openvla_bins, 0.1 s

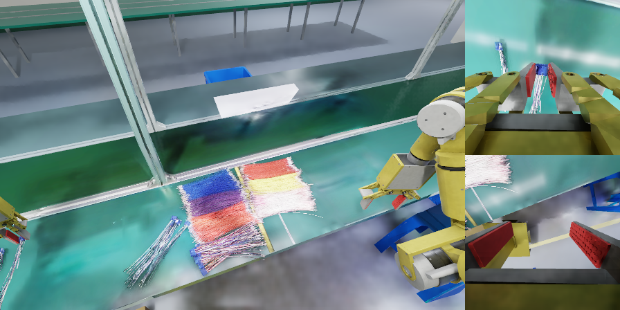R 432 153 655, 1 71 70, 100 0 -1, 83. L -674 261 704, 0 71 71, 88 -33 33, 20. Base. Camera 764, -1 -71 -71

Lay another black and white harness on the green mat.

128 128 128 128 128 128 255 122 136 138 128 129 128 48 128 128 128
